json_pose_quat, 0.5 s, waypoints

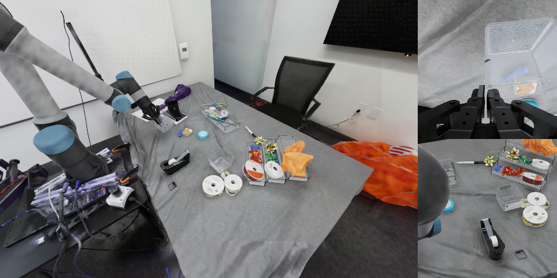R 414 74 131, 24 -40 -88, 91 42 5, 3. Camera 272 -718 627, 39 63 -67, 82 -57 -6
{"arm": {"position": [0.414, 0.074, 0.131], "rotation": [0.216, 0.527, 0.815, -0.108], "gripper": 0.003}}

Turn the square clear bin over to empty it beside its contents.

{"arm": {"position": [0.390, 0.109, 0.091], "rotation": [0.433, 0.494, 0.720, -0.223], "gripper": 0.000}}
